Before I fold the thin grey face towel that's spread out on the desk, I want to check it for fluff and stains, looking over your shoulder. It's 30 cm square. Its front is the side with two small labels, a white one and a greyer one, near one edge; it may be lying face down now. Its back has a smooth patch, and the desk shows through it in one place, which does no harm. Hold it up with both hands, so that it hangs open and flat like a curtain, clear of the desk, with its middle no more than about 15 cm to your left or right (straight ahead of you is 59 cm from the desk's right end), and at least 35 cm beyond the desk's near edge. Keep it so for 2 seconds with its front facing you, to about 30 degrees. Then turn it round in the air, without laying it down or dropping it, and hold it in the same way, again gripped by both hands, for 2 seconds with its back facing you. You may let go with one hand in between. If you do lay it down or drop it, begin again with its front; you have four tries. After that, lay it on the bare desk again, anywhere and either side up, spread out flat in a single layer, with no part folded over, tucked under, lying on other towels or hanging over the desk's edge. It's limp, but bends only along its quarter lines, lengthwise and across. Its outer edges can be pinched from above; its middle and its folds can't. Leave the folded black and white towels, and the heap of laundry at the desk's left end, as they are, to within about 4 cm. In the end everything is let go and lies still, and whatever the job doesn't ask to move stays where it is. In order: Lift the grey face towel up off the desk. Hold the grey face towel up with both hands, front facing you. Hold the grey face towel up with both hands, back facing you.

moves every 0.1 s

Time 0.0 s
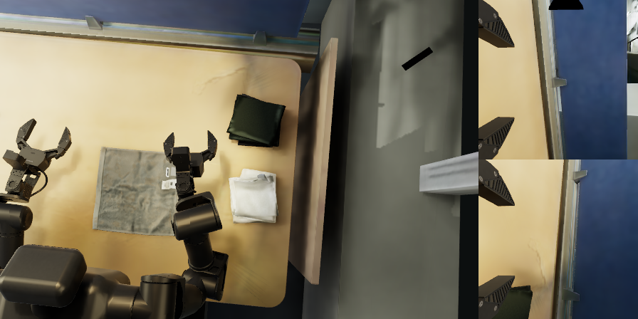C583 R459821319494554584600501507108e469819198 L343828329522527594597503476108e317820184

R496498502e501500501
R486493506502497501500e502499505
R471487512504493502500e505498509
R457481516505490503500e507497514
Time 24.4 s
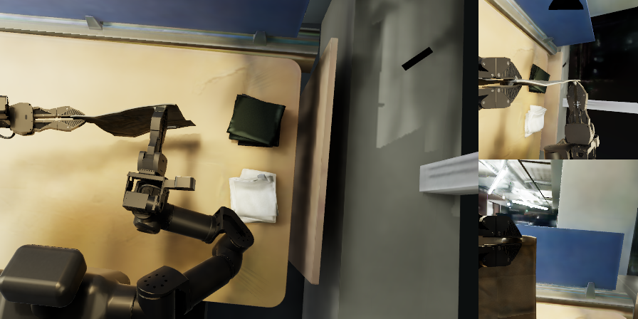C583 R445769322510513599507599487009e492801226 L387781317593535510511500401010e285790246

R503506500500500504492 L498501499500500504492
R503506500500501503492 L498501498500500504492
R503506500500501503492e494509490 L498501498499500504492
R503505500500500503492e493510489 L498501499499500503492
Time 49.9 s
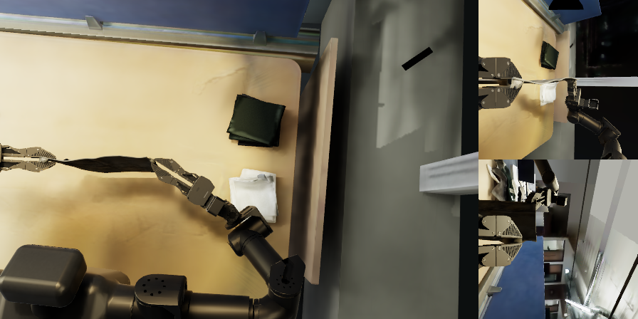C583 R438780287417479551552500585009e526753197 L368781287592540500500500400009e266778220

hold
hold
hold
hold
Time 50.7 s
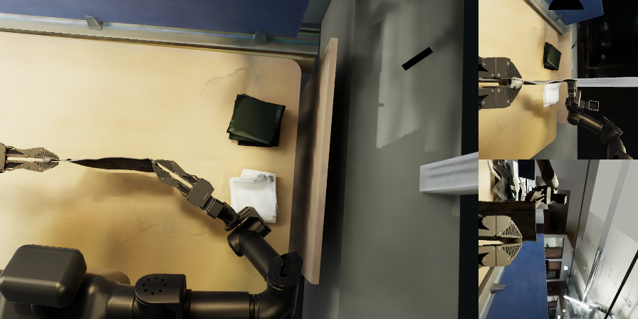C583 R438787287419478554555499583009e525758200 L368788287591540501500502400009e267781218

R500525500499504500492 L501524498
R500515513495503500492 L501516511494500500492
R501513527492504500492 L500515526491500500492
R500511531492505500492 L499516531490500500492
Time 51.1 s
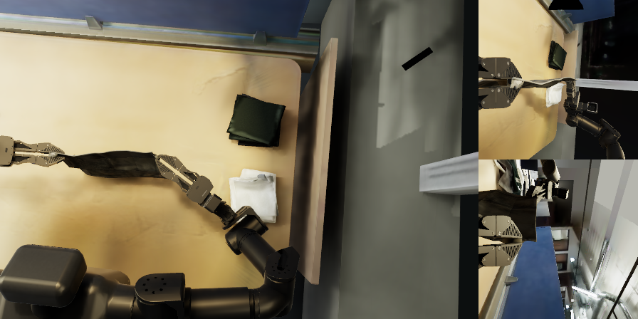C583 R437796293422484560560506580009e524762203 L368795293592540497500493400009e269783223

R500511532492505500492 L500516531491500500492
R501512533493505500492 L501516532492500500492
R501512534493505499492 L501517533492500500492
R501506521496503499492 L501510520495500500492
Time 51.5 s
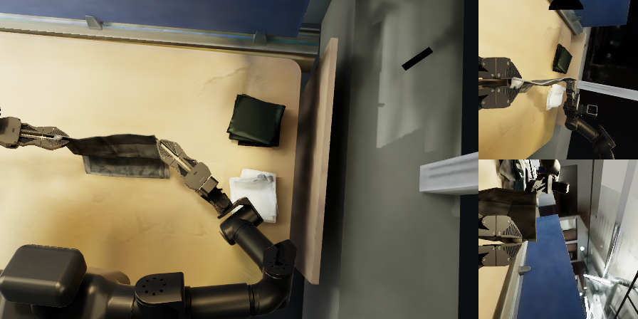C583 R437802305425491566565515575009e523765206 L368802305592540493500482402009e276788235

R502506521497503499492 L501510520495500500540
R502513528494504499492 L500515526493500500540
R501514533493505499492 L501519531491500500540
R499513532493505499492 L492516529495500500540
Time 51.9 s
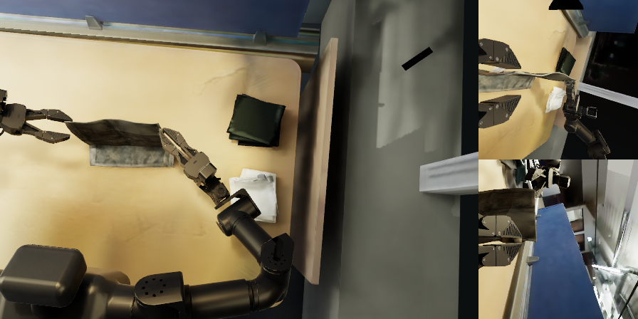C583 R438808316430499571569521569009e521767210 L367807316591539489500473404051e283789243

R498515531492504499492 L483512528498500500540
R499514529492504498492 L478511526500500500540
R499515529491504498492 L476505522500499500534
R499517530489504498492 L472500518499499500521
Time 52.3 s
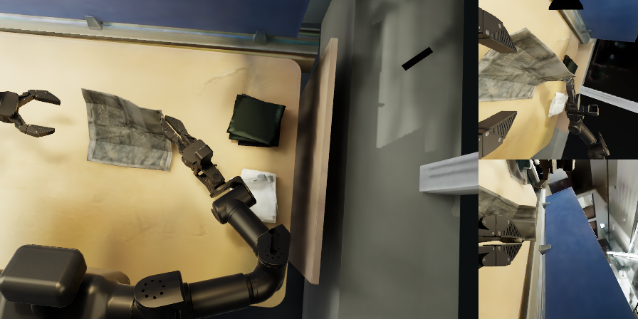C583 R437817327434512574574529561009e519769215 L357810325592539489500472404098e287788249

R499514528490504498492 L473497515500500500510
R500514527491504498492 L477496511
R500518528490504497492 L479494508
R499516525491504497492 L482495506
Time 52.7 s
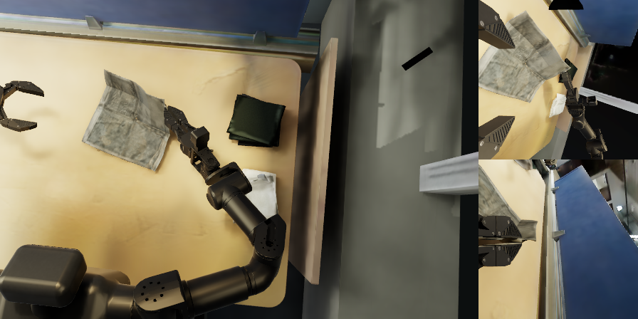C583 R437826337440527575579535551009e516771222 L348808329592539489500473404105e287784253

R499515525491504498492 L486496504
R499520526489504497492 L488497502e494489502
R499518524491503497492 L490498501e493488501
R499516524491503497492 L494502500
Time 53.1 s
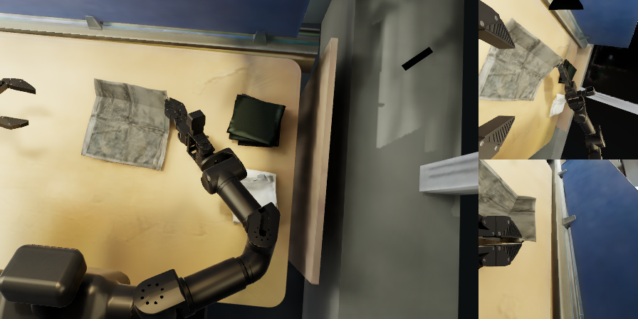C583 R437836346445541573583539540009e512773230 L343806330592539490500473404105e286781254

R500522526488504496492 L500502499
R499515524491503497492
R499514524490503497492
R501518522488503496492
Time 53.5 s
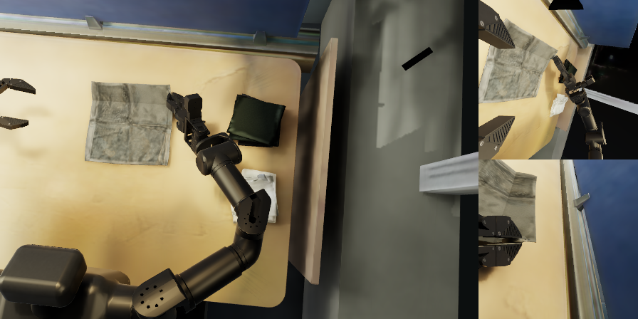C583 R437845353450554568586541531009e506774238 L343806330592539489500473404105e285781254

R498510519492502496492 Le496494500
R500508516493502496492 Le496492501
R500510513491502497492 L498503500
R500507513492502497492
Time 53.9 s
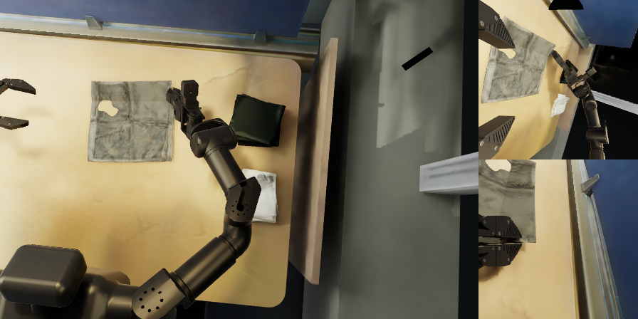C583 R437851360456567560589540522009e497773248 L343806330591539489501473404105e284779254

R500505511494502497492
R500502507497501498492
R500502505497501498492
R501504505495501498492
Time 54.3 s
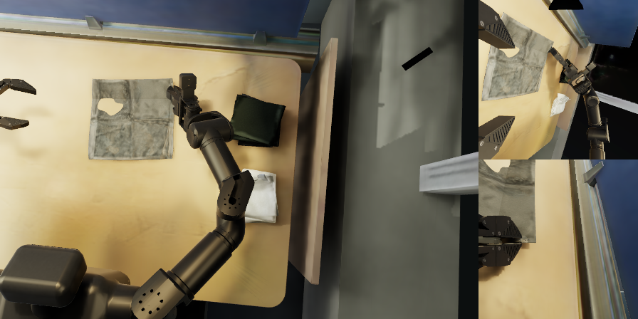C583 R437854362459572556591538517009e492772253 L343806330591539489500472404105e284779254

R499503506495501497492 Le496493500
R500502507495501497492 Le496493500
R499503506495501498492
R500501505497500498492
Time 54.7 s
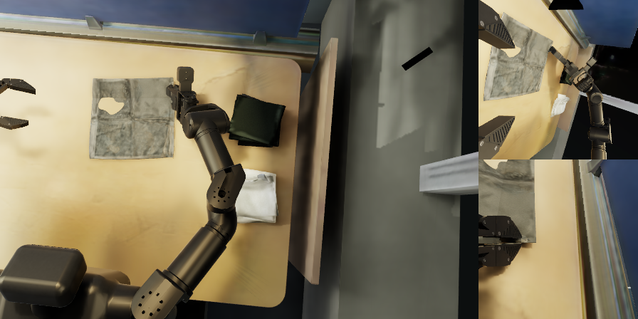C583 R437856364462577551592536513009e486771257 L343806330591539489501473404105e284777254

R500499503
R500499502
hold
hold
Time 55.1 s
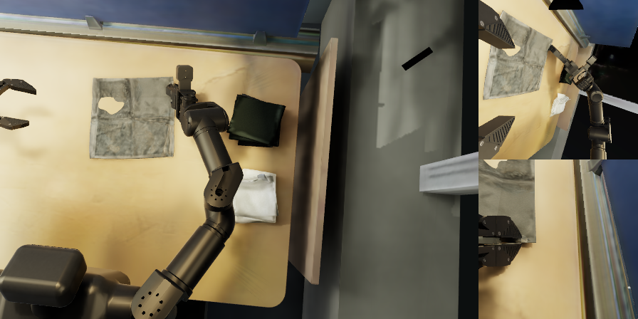C583 R437856364463578551593536513009e485770258 L343806330591539489500472404105e284777254

hold
hold
hold
R500499500500500500526
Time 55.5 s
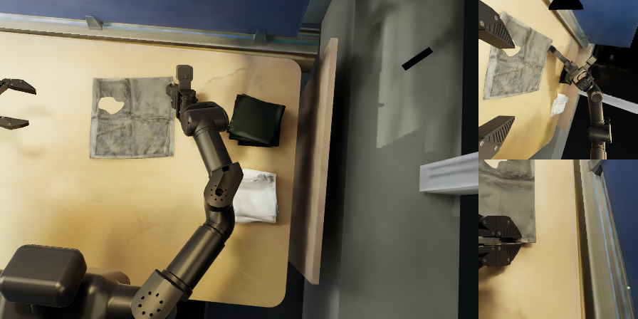C583 R437856365463578551593535513009e485770258 L343806330591539489500472404105e284777254

R500499500500500500526
R500500500500500500522
R500500500500500500509
hold
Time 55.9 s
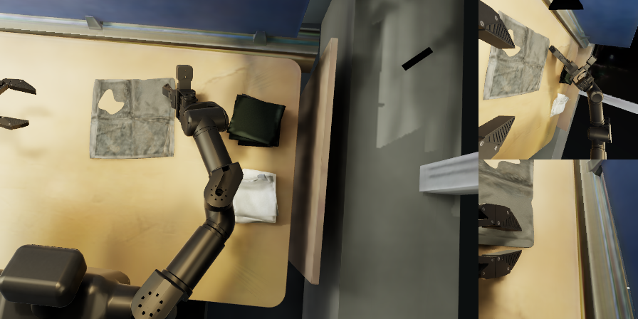C583 R437855365463578551593535513033e485770258 L343806330591539489500473404105e284777254

hold
hold
hold
R505489494500500500505
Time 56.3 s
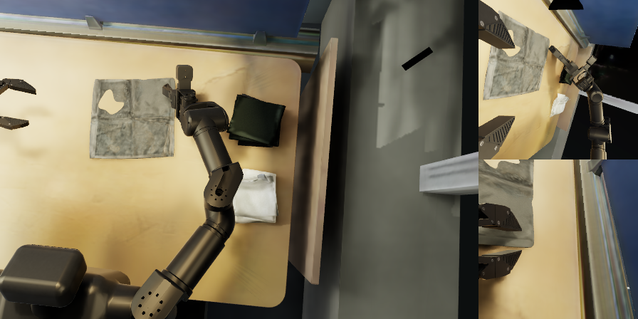C583 R437855364463578550593535513034e486769258 L343806330591539489500473404105e284777254

R509478487500500500505
R512463488501501501511
R510455488501500501508
R506456493501500501510
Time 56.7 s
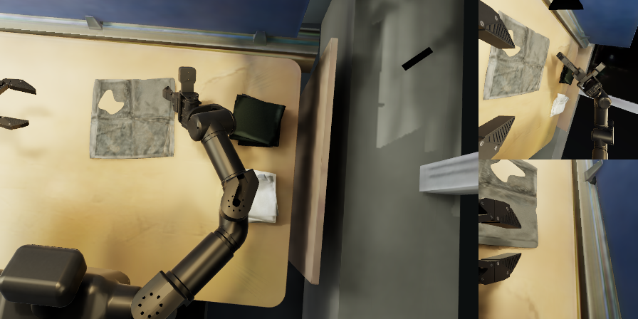C583 R441842358463578550593536513044e495765253 L343806330591539489500473404105e284777254

R503461498501500500507
R500478500501500500505
R500491502
hold
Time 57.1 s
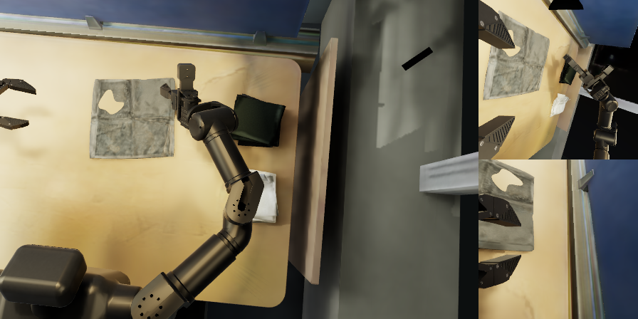C583 R441834358463578551593535513050e498762252 L343806330591539489500473404105e284777254

hold
hold
hold
hold
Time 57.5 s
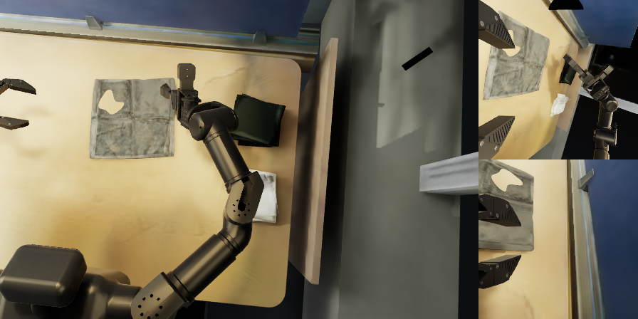C583 R441834358463578551593535513050e498762252 L343806330591539489500473404105e284777254

hold
hold
hold
hold
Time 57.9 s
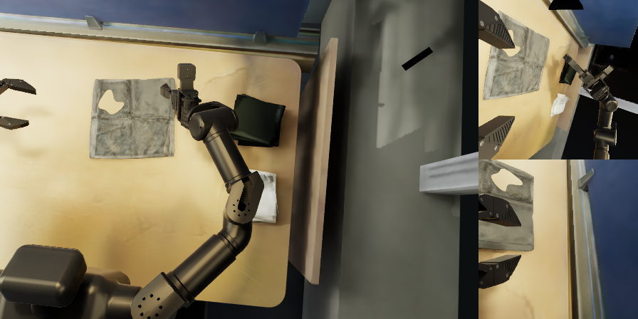C583 R441834358463578551593535513050e498762252 L343806330591539489500473404105e284777254

hold
hold
hold
hold
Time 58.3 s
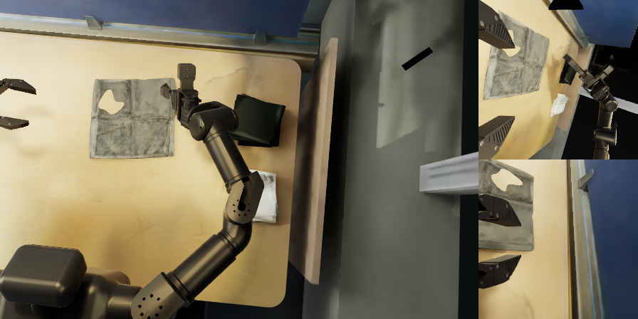C583 R441834358463578551593536513050e498762252 L343806330591539489500473404105e284777254

done
